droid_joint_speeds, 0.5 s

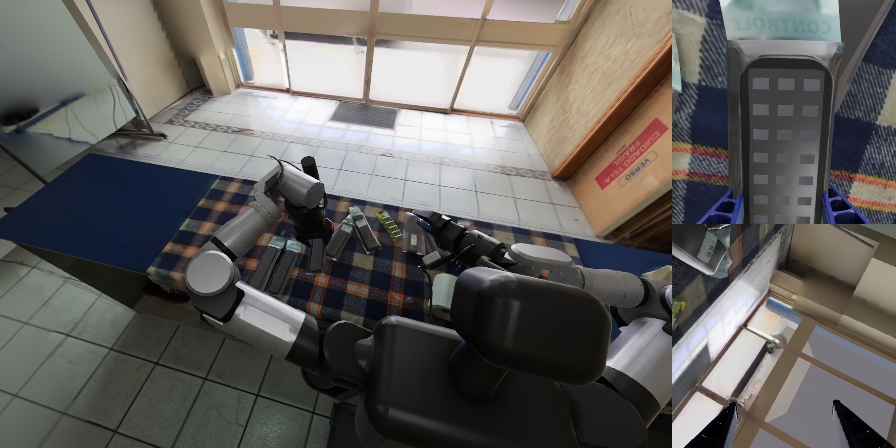R joints -93 -65 63 -134 -37 46 -131, 418 79 214, 57 75 -34, -11 48 87, 55. L joints -90 108 -66 -105 116 90 49, 321 359 110, 12 -11 -99, 26 -96 14, 43. Camera -103 195 800, 60 15 -79, 24 -97 0

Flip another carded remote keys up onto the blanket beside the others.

[0.00, 0.00, 0.00, 0.00, 0.00, 0.00, 0.00, 0.46, 0.22, 0.43, -0.31, -0.57, -0.31, -0.52, 0.50, 1.00]
